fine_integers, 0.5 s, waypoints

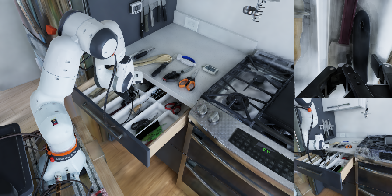R 440 265 -116, 14 20 -97, -35 92 14, 38. Camera 33 -660 873, 35 61 -71, 87 -50 0
44046,26486,-11643,-5169,29142,2609,3791

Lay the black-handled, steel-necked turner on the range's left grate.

44398,26416,-11483,-5414,29038,2213,3751
